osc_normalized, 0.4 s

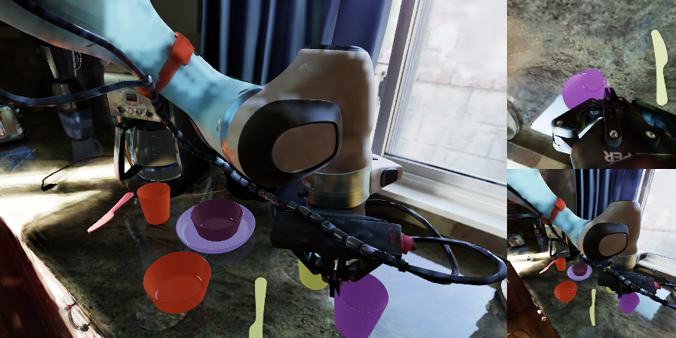R 534 -290 100, 6 -13 -99, -33 93 -14, 3. Camera 193 -407 481, 68 57 -47, 64 -76 1

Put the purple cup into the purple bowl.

[-0.231, 0.273, 0.061, 0.000, 0.000, 0.000, 1.00]
